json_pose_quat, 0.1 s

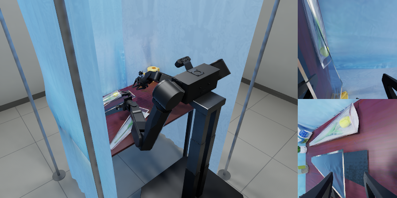R 592 -20 125, 51 56 -66, -5 -74 -67, 47. L 556 130 114, 100 -6 3, -3 0 100, 99. Camera -641 853 1045, 64 -52 -56, -63 -77 0
{"right": {"position": [0.592, -0.020, 0.125], "rotation": [0.340, -0.903, 0.118, -0.236], "gripper": 0.047}, "left": {"position": [0.556, 0.130, 0.114], "rotation": [0.521, 0.508, 0.478, 0.492], "gripper": 0.099}}

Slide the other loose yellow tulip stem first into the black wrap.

{"right": {"position": [0.594, -0.026, 0.128], "rotation": [0.345, -0.899, 0.115, -0.245], "gripper": 0.048}, "left": {"position": [0.556, 0.130, 0.115]}}
